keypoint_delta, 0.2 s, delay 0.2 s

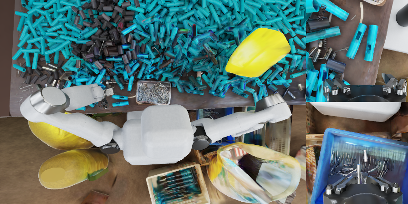R 498 1438 -24, -1 100 -1, -18 1 98, 7. L -307 1278 168, 0 100 0, 27 0 -96, 87. Camera 1407, 1 99 12, 100 -1 0

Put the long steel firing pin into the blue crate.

R506614497500499507503499494 L500500500501500496499500505
